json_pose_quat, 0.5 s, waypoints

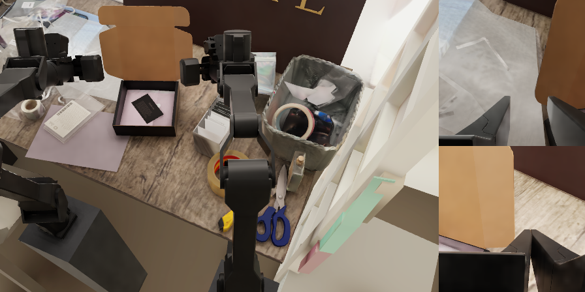R 482 49 149, 55 66 -51, 66 -72 -22, 0. L 361 344 141, 80 5 -60, 22 -95 21, 25. Camera -137 -240 882, 47 19 -86, 38 -92 0
{"right": {"position": [0.482, 0.049, 0.149], "rotation": [0.267, -0.826, -0.266, -0.419], "gripper": 0.000}, "left": {"position": [0.361, 0.344, 0.141], "rotation": [0.045, 0.883, 0.146, 0.443], "gripper": 0.025}}

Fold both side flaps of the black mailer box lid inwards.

{"right": {"position": [0.487, 0.054, 0.148], "rotation": [0.269, -0.823, -0.270, -0.422]}, "left": {"position": [0.365, 0.351, 0.146], "rotation": [0.056, 0.879, 0.137, 0.454], "gripper": 0.026}}
